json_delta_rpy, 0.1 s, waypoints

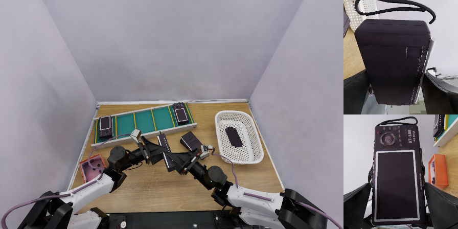R 216 -20 235, 73 68 10, 12 1 -99, 85. L 245 14 238, 44 -90 1, -11 -4 99, 76. Camera -66 -8 887, 62 -3 -78, -5 -100 -1

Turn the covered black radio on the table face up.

{"right": {"position": {"x": -6.6, "y": 4.6, "z": -0.7}, "rotation": {"roll": 0.0, "pitch": 0.0, "yaw": 1.4}, "grip": 1.00}, "left": {"position": {"x": 0.0, "y": 0.0, "z": -0.9}, "rotation": {"roll": 0.1, "pitch": 0.0, "yaw": 0.5}, "grip": 0.70}}
